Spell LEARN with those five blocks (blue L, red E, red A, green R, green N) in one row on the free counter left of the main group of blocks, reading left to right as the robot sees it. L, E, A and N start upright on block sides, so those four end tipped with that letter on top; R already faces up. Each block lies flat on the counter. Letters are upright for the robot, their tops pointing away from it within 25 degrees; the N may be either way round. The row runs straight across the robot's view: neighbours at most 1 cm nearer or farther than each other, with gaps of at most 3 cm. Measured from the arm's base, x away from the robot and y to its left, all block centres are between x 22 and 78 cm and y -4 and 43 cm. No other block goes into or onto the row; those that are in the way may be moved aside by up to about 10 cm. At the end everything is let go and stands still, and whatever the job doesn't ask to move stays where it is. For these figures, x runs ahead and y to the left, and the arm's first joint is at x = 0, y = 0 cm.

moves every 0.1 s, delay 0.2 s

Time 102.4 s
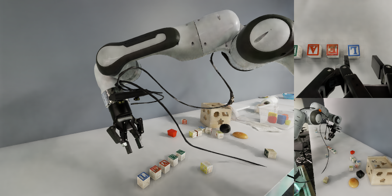C511 R492564360539581457426500433042e573482352

hold
hold
hold
hold
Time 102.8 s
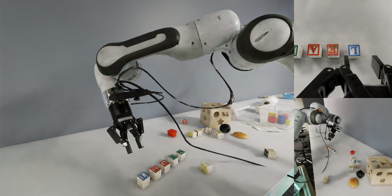C511 R492564360540581457426501433042e573482352

hold
hold
hold
hold
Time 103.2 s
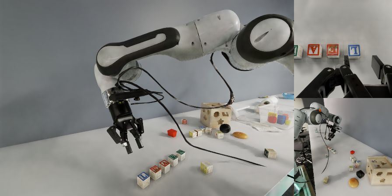C511 R492564360540581457426501433042e573482352

hold
hold
hold
hold
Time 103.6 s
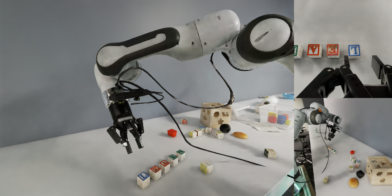C511 R492564360540581457426501433042e573482352

done
